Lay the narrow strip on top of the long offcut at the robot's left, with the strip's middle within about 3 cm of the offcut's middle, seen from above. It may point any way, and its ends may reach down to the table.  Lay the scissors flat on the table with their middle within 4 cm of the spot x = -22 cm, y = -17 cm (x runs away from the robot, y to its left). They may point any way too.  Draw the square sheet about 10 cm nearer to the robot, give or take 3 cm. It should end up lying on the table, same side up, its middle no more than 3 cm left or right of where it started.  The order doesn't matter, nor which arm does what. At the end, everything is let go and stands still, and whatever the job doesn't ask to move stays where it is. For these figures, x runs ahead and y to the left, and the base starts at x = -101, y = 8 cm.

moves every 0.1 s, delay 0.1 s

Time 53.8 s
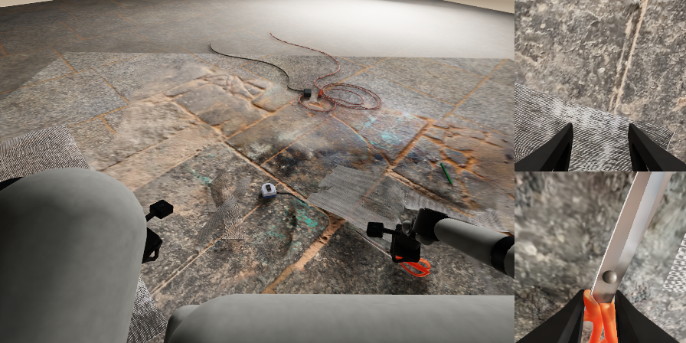C546 R612689339505600497545500589024e606578276 L434661327505600507585500447045e415562262

R498504498
R499503497
R499504497
R500504497
R500503498
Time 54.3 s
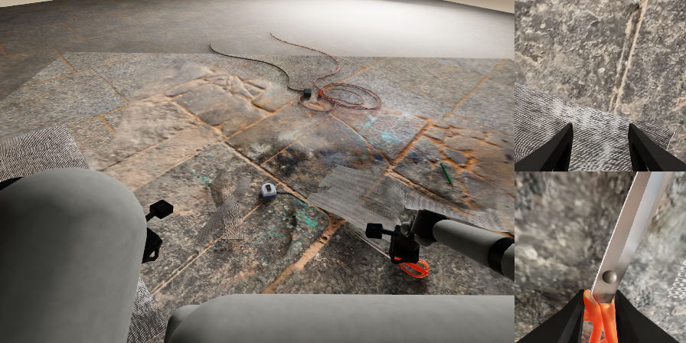C546 R612690338505600497545501589024e606578276 L434661327505600507585500447045e415562262

R499502499
hold
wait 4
R500501500500500500526
R500501500500500500526
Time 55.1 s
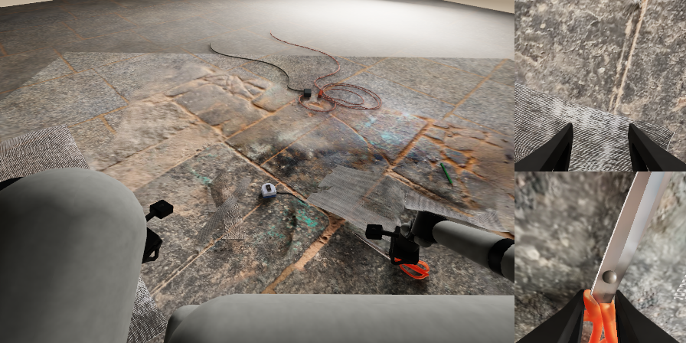C546 R612690338505600497545501589032e606578276 L434661327505600507585500447045e415562262

R500501500500500500517
hold
hold
hold
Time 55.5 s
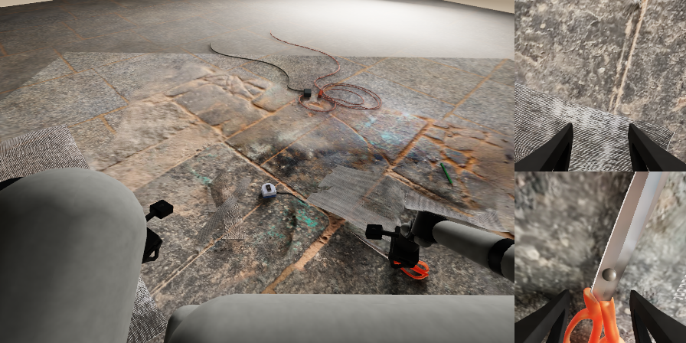C546 R612690338505600497545501589049e607577276 L434661327505600507585500447045e415562262

hold
R500488500
R500474500
R500467503
R503466508
R492474516506502497500
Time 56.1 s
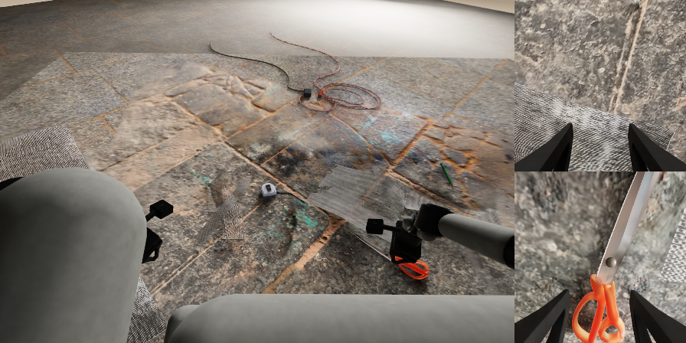C546 R610680339505600498545500590049e610573275 L434661327505600507585500447045e415562262

R481484520512502494500
R474493522514502494500
R469500521512502495500
R473503516509502497500
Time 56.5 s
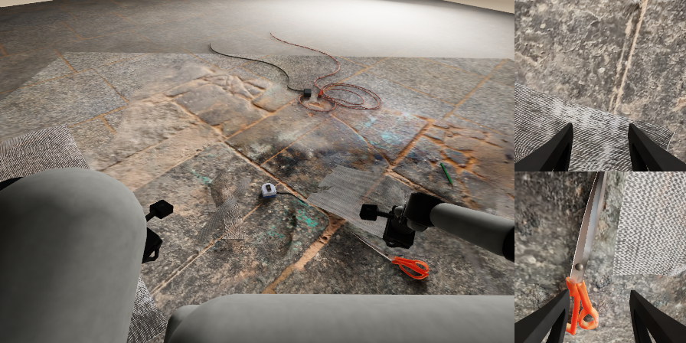C546 R603674348515598515547479586049e610573275 L434661327505600507585500447045e415562262

R473501518509501497500
R474499522511502495500
R476499520510501496500
R473501519510501497500
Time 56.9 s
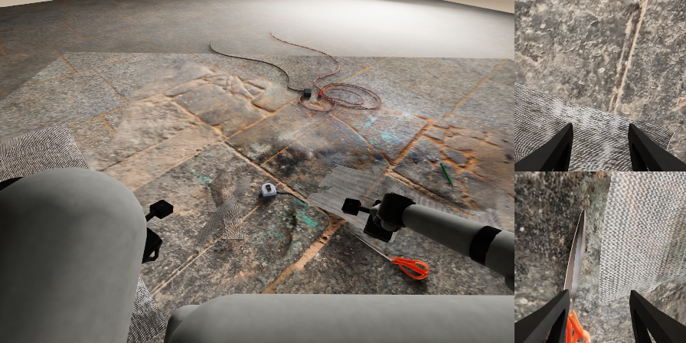C546 R593673357520594529546465581049e604579277 L434661327505600507585500447045e415562262

R475500521511502495500
R477501518509502496500
R476503516508501497500
R484503515508502496500
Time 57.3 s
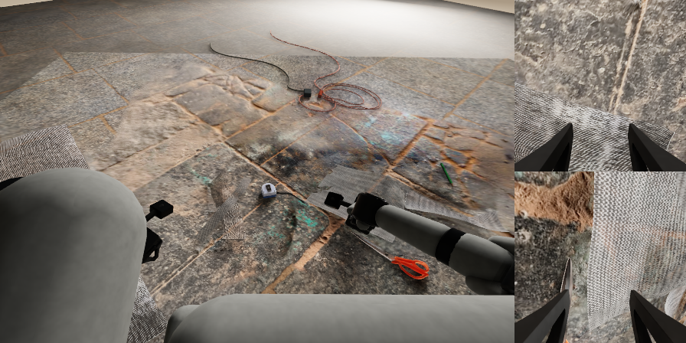C546 R584672365527587542545450574049e597586280 L434661327505600507585500447045e415562262

R486504512507502497500
R485503510505501498500
R491506508
R496508506
